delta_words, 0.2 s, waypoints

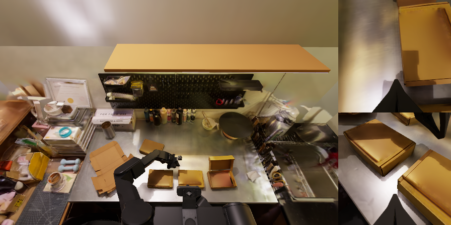R 99 1161 335, -58 54 61, 73 1 68, 0. L 74 1159 514, 68 73 -6, -9 0 -100, 0. Camera 1235, 0 73 68, 100 0 0

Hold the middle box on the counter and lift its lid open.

R left 6 down 10 near 2 tipaway 0 L right 5 down 5 away 1 tipaway 0
